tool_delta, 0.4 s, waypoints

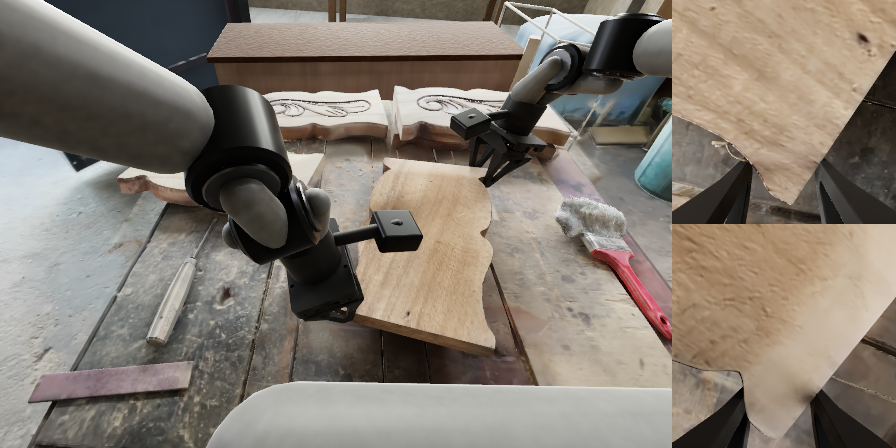R 255 356 459, -24 97 -11, -35 2 94, 36. L 9 359 212, 32 95 3, 20 -3 -98, 38. Base. Camera 407, 1 72 69, 100 -1 0

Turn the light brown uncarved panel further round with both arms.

R481418495487500548464 L480438489485501545462 B500500500
